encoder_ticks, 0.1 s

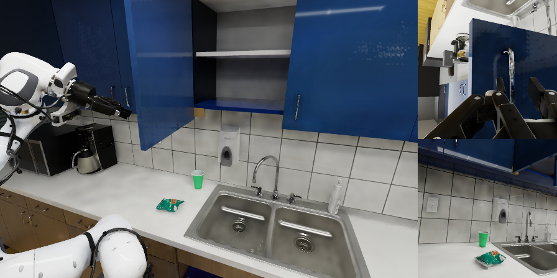R joints -32 -79 30 -115 -13 85 40, 179 70 679, 42 -78 -47, 88 48 0, 34. Camera -361 -432 824, 88 34 -32, 36 -93 0
1685,1149,2391,738,1901,3017,2508,34

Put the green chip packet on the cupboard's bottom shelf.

1703,1149,2423,733,1908,3017,2494,34
